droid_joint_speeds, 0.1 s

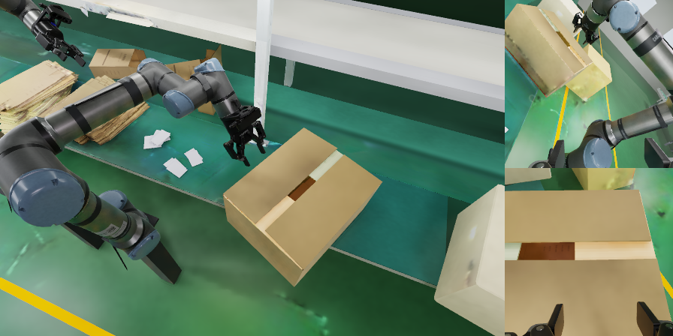R joints -111 -80 -103 -88 52 92, 278 -708 357, -24 -57 -79, -92 39 0, 69. L joints -80 -85 -85 -157 35 100, 329 -19 497, -33 -89 -32, -67 -1 74, 75. Camera -237 -911 1115, 52 22 -83, 38 -92 0

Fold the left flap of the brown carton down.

[-0.01, -0.01, 0.00, 0.01, 0.00, 0.00, 0.00, 0.00, 0.00, 0.00, 0.00, 0.00, 0.00, 0.14]
